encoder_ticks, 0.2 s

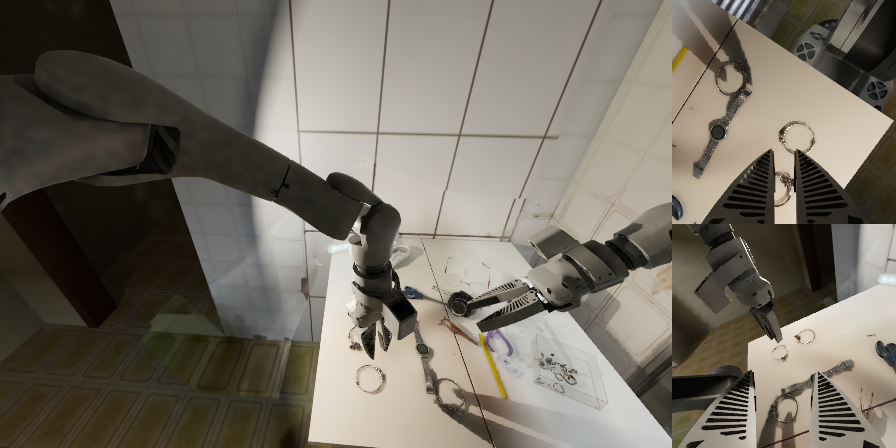R joints 81 -82 -159 -88 64 -5 72, 416 -273 196, 0 78 -62, 89 -28 -35, 76. L joints -54 15 121 -105 -24 19 -52, 405 -69 92, -2 -12 -99, -51 86 -9, 26. Base. Camera 48 26 648, 84 0 -54, 0 -100 1
2968,1121,239,1044,2778,1996,2865,76,1430,2223,3421,850,1777,2262,1457,26,0,0,2048

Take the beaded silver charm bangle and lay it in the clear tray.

2968,1121,238,1043,2778,1996,2865,78,1472,2104,3422,951,1793,2289,1402,28,0,0,2047
